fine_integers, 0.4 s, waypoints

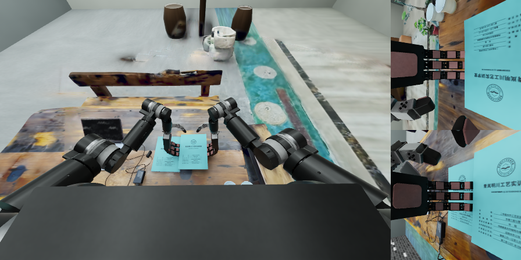R 565 -22 188, 76 25 -61, -65 23 -72, 117, tips -37 84 167, 83 204 220, 75 235 198, 79 252 164. L 565 79 185, 77 -30 -56, 62 19 76, 118, tips -32 -92 165, 66 -215 208, 62 -237 179, 58 -260 150. Base. Camera 112 2 962, 55 0 -84, -1 -100 0
56468,-2219,18840,-15019,16878,-4481,11700,-3724,8448,16662,8284,20385,22000,7535,23466,19833,7855,25165,16384,56491,7853,18479,15233,15887,4531,11760,-3208,-9160,16486,6637,-21495,20768,6241,-23725,17885,5849,-25973,15013,0,0,0

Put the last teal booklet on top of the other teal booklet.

56468,-2219,18840,-15022,16875,-4492,11675,-3713,8480,16612,8212,20418,22036,7507,23483,19850,7778,25201,16421,56489,7843,18479,15217,15912,4532,11742,-3243,-9168,16439,6618,-21502,20776,6208,-23717,17883,5806,-25979,15025,-27,2060,0
